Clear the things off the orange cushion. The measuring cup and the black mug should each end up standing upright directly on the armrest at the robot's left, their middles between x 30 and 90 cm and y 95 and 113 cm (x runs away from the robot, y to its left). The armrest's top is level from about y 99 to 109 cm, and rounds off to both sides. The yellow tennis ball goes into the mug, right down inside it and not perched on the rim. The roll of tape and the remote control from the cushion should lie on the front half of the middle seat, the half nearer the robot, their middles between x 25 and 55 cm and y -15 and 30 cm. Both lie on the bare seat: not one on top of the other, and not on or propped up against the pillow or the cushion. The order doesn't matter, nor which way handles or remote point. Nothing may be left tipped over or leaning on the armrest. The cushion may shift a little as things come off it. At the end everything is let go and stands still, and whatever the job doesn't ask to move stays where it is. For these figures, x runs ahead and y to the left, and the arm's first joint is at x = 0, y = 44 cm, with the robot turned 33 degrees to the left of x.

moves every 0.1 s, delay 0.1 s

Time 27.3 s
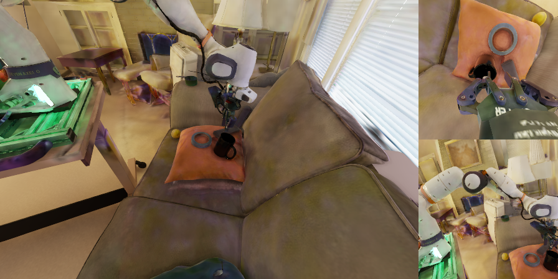C543 R517622395484599497482500598045e428490399

R508530503
R510526504501500497500
R511522504501500497500
R511520504501500497500
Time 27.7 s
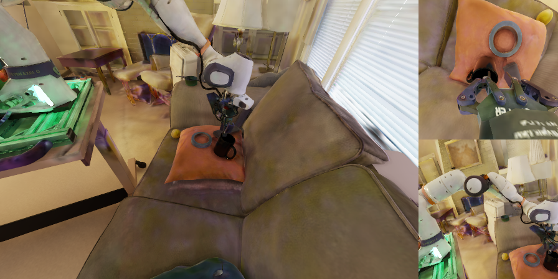C543 R516627395484599496482501598045e428494399

R511518504
R510518504
R510518504
R510517504
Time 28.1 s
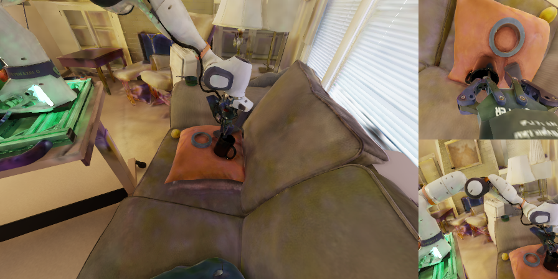C543 R517630395485599496481501598045e428497399

R510515503
R510512503
R509510503
R509509503
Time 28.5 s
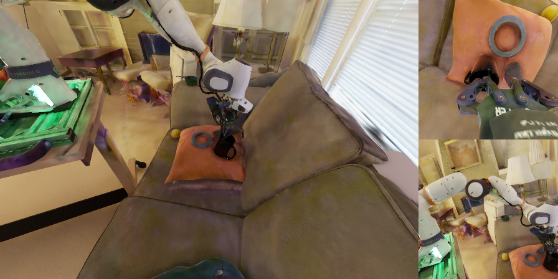C543 R517632396485599496481501598045e428499399

R510507502502501498460
R511503502502501498460
R511499502502500498460
R509496501501500498468
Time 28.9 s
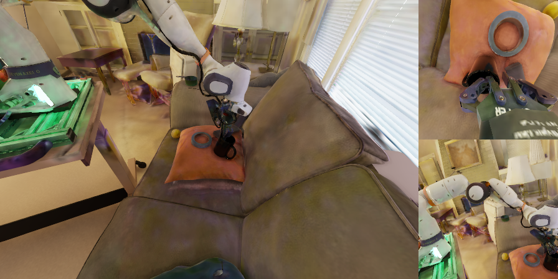C543 R518635396486599497482500598023e428502398

R505495501501500499477
R501496502500499500487
R499498501500499501493
R499497500500499501493
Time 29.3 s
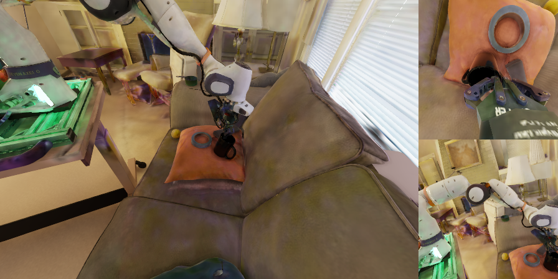C543 R519635396487599498482500598007e428503398

R499497500500499501493
R499497500
R499497500
R499497500
R499497500
R499498500
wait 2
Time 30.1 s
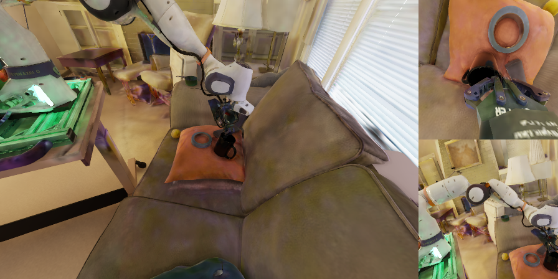C543 R519634396486599498482500598007e428503398

hold
hold
R499476500500499499493
R499453500500498498493
R496436511501497497493
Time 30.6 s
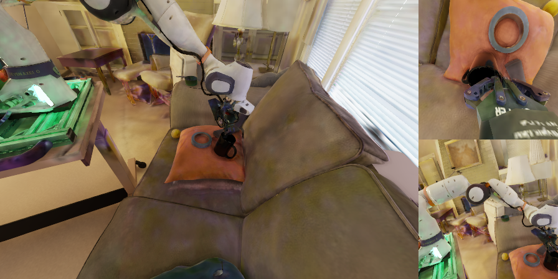C543 R520632396487599498481499598007e428499398

R490426523501495496493
R483437536501495496493
R476452544501495496493
R472467546501495496493
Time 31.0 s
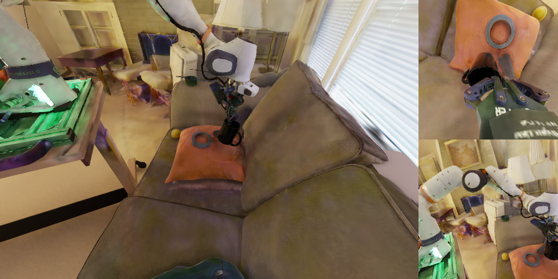C543 R522614403490600499477498597007e427486401

R475482531500497497493
R477487529500498497493
R481488530500498497493
R483486536501498496493
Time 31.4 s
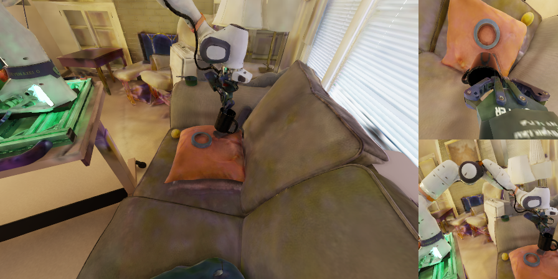C543 R518609415492600500471498596007e425475407

R486487529500499496493
R486485532500499495493
R486484535500500495493
R485483540500500495493
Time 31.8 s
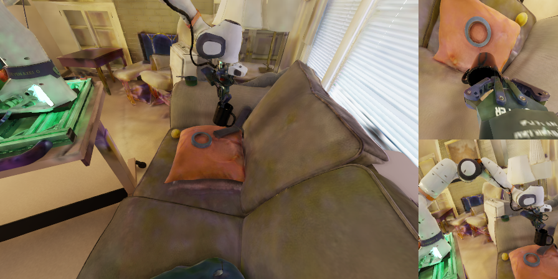C543 R515606427495600501466497594007e422471411

R487486531500501496493
R487486532500501496493
R487485533500500495493
R487484537500500495493
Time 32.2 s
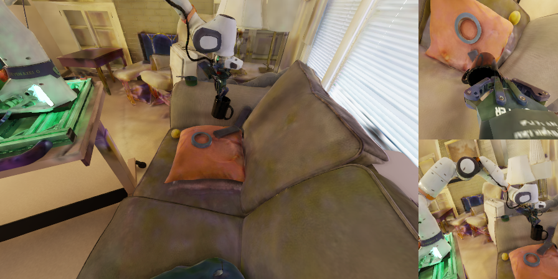C543 R512603438497600502463497593007e420468415

R488487529500501495493
R487486532500501495493
R487485533501500495493
R487484538501500495493
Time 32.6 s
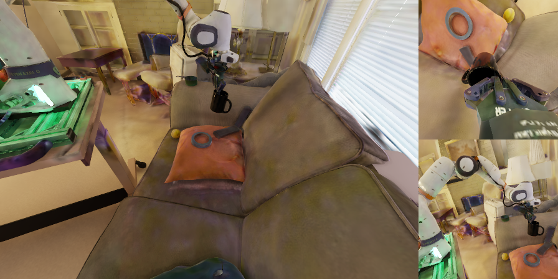C543 R510600449499600503460497592007e417466419

R489486529501501496493
R488486531501501495493
R488485533501500495493
R488484538501500495493
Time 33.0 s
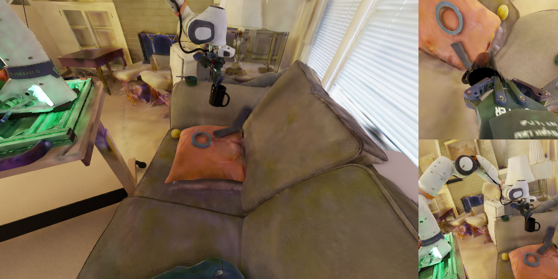C543 R508597459501600504458497591007e415464422

R489487530500501496493
R489486532501501495493
R490485534501501495493
R490484539501500494493
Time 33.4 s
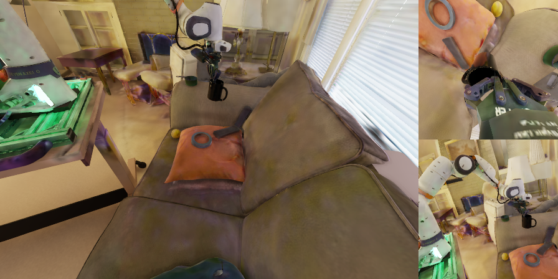C543 R505594469503600505455497589007e413463426

R492486530501501495493
R492486533501501495493
R493487536501500495493
R493486541502500495493
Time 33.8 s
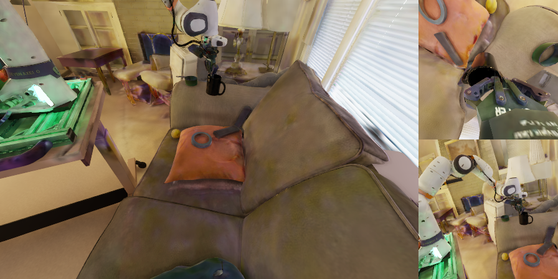C543 R502591480506600506452498588007e410462430

R496488533502501495493
R496490536502500495493
R496491538502500495493
R495492544502500494493
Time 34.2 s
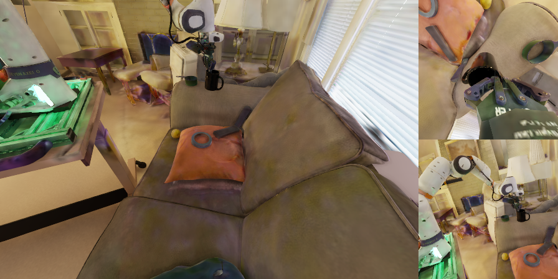C543 R499588490508599507449498586007e407462433

R497495536502501495493
R497499539502500495493
R498502542502500495493
R499504545502500495493
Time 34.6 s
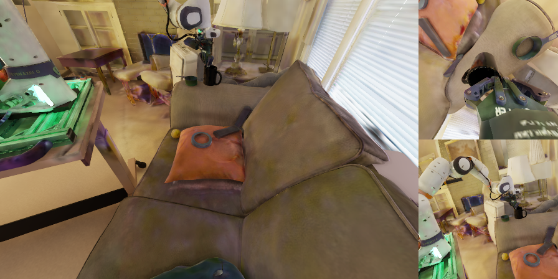C543 R496585501510599508446498584007e405463437

R500505538502501495493
R501512533502501496493
R503517527502501496493
R504520523501501496493
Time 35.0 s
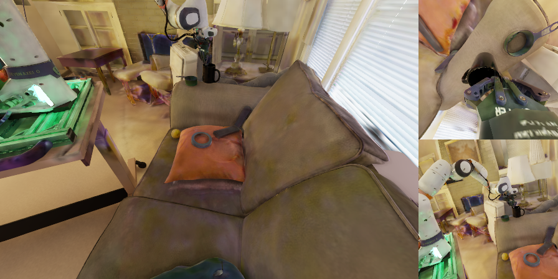C543 R494587512512599510444499583007e404467440

R505520521502501496493
R505517520502502496493
R505513518502502496493
R505509515502502496493
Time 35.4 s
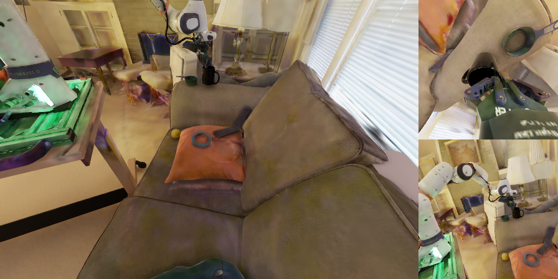C543 R493591515513599510443499582007e404471442

R506509512502502496493
R506509510502503496493
R506511509502503497493
R505509508502503497493
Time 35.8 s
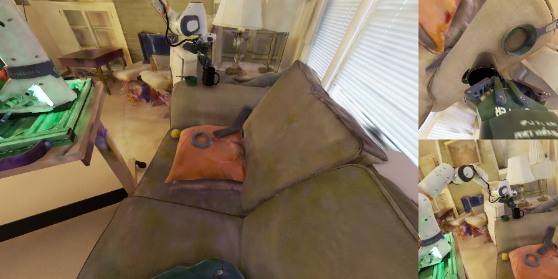C543 R493593517513599510442500582007e404474443

R505508508502503497493
R505507508502503497493
R505505508502503497493
R505504508502503497493
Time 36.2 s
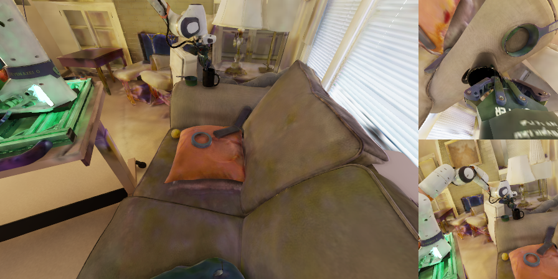C543 R494595517513599510442500582007e405475443

R505503507502503497493
R505503507502503497493
R504503507502503497493
R504503507502503497493
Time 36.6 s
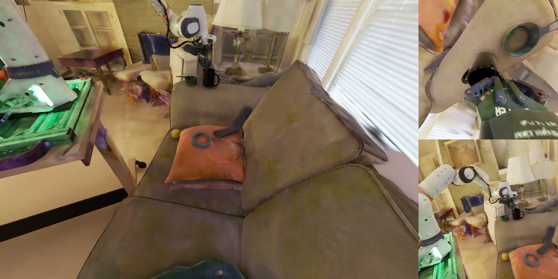C543 R494595517513599510442500582007e405476443

R503503506502502497493
R502502504
R501501502
hold
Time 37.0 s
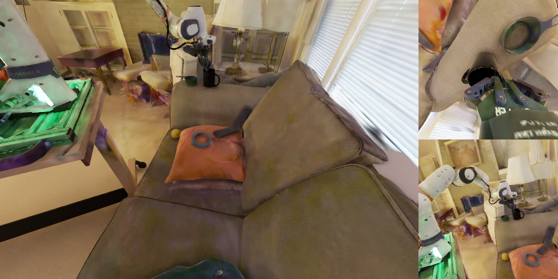C543 R494596519516598511444499583007e405477444

R501499499
R501499498
R501499498
R501499498
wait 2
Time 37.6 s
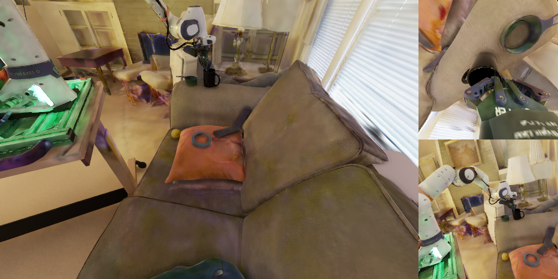C543 R495596519516598512444499583007e404477444

hold
hold
R499499500500500500534
R499499500500500500534
R499500500500500500532
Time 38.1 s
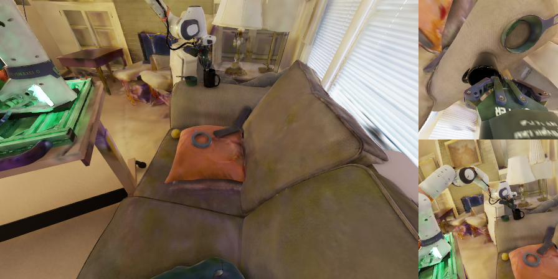C543 R495596519517598512444500583013e404477444

R497502498499500501523
R496503497499500501514
R496503497499500501505
R497503497
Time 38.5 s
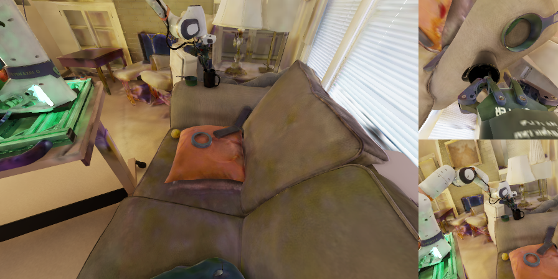C543 R496595519517598512444500583041e404477444

R497503497
R497503497
R497502498
R498501498
hold
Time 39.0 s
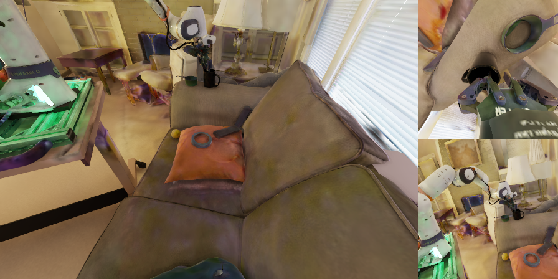C543 R495596519517598511444500583041e404477444

hold
R499477499500502501500
R499454499500504501500
R489445485499507502500
R477444470499510504500
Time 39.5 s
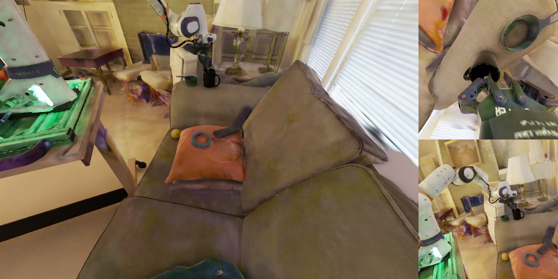C543 R496589519517598511446500584041e403472443

R467466458499510504500
R461488453499510505500
R460504453500509504500
R464516459501508502513
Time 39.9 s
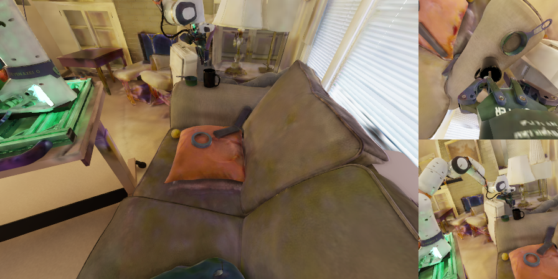C543 R489582507513599506455501589041e400459440

R468522464502508501513
R471525468502508501510
R473526471503508501510
R476526473503508501509
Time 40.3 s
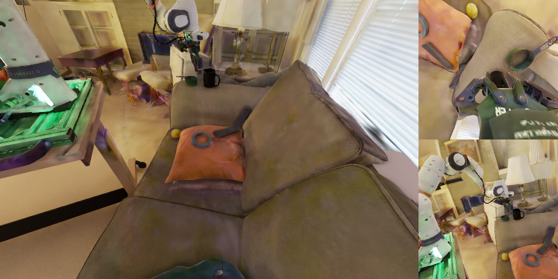C543 R481590496512599504460501592055e398455438

R477526475503508501507
R485516484503506500500
R487517485503506500509
R487520484503506500509
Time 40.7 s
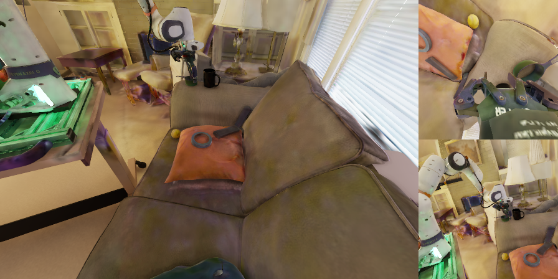C543 R474599487510599502466501594066e398455438

R485526480503507500507
R485531477503508500509
R485535477503508500509
R485537477503508500507
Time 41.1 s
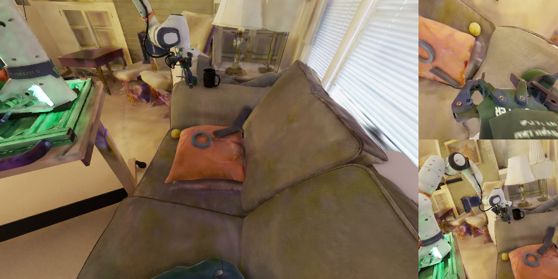C543 R468606480509600501471502596079e399455439

R491527487504506500500
R491527489504507500507
R490527488504507500507
R487531485504508501505
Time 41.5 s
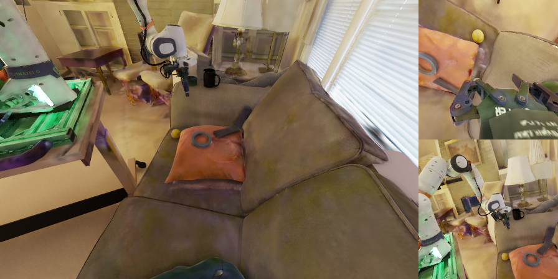C543 R463616472508600500477502597089e401460439

R485536481504508501500
R485538480504509501500
R485539480504509500500
R485538480503509500500
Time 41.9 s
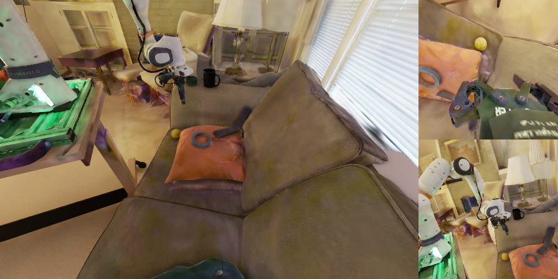C543 R457626463505600499483502599089e405464438

R485538481503509500500
R485538481503509500500
R492527490504507500500
R492527489504507500500
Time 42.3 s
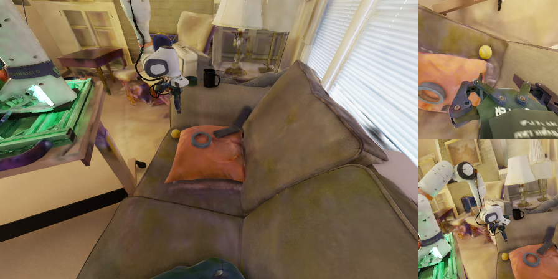C543 R451636455503600498489503599089e408471437

R491529487504508500500
R490531485503508499500
R492527489503507499500
R493526492503507499500
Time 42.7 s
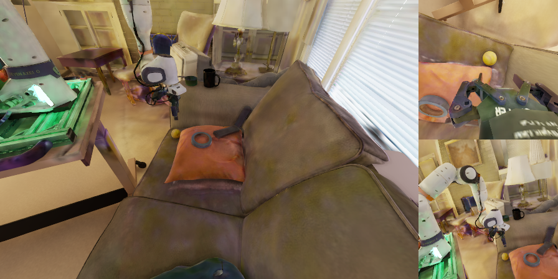C543 R448644449502600497494503600089e411476435

R496523497504507499500
R498521499504506499500
R501519500504506499500
R503518502503505498500
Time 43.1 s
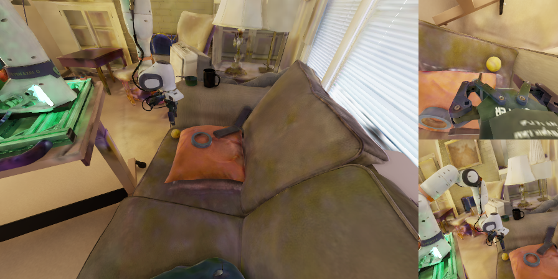C543 R444649445501600497497503600089e413481434

R505516504503505498500
R505515505503505498500
R505515505504505498500
R505515505504505498500
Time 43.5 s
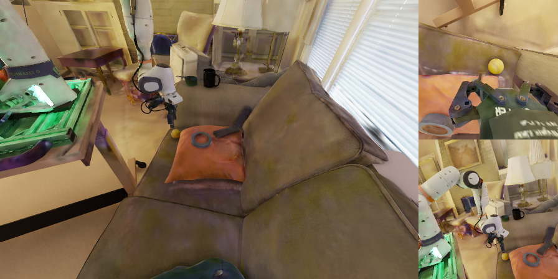C543 R443651443500600497499503600089e414483434

R505515504504505498500
R506512505503504498500
R507509507503504498500
R507507509503503498500
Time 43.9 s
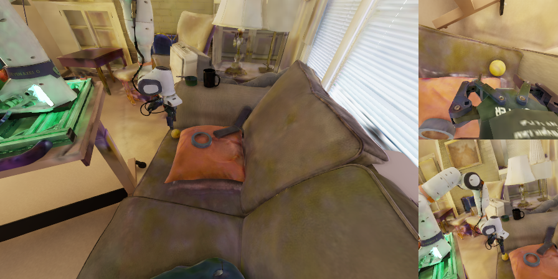C543 R442654442500600497500503600089e415485433

R507506509503503498500
R507506508503503498500
R506506508503503498500
R505506507503503498500
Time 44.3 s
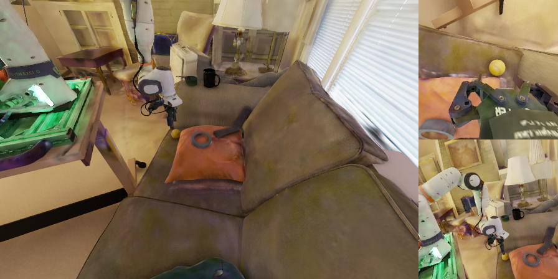C543 R443654443501600497501503600089e415486433

R504505504502502499500
R503503501
R502501500
hold
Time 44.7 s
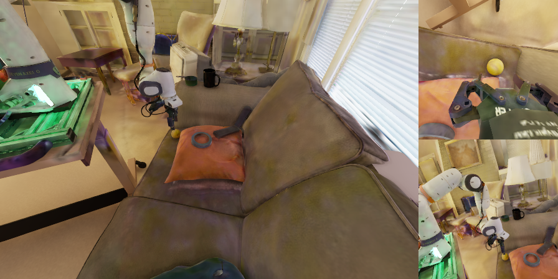C543 R444656444502600499505501600089e416488432

hold
R499498500
R499498500
R499498499
